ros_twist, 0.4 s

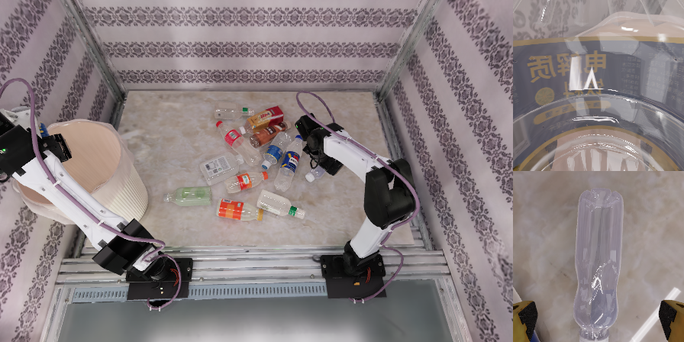R 344 -243 104, 31 -37 -87, -75 -66 1, 82. L 208 515 364, 52 40 -75, 48 -87 -14, 56. Camera -181 25 950, 49 -3 -87, -3 -100 2

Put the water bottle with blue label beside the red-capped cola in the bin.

right_twist: {linear: {x: 0.001, y: -0.003, z: 0.001}, angular: {x: -0.02, y: -0.01, z: 0.00}}
right_gripper: {position: 0.082}
left_twist: {linear: {x: -0.017, y: 0.015, z: -0.003}, angular: {x: -0.04, y: 0.01, z: 0.09}}
left_gripper: {position: 0.093}
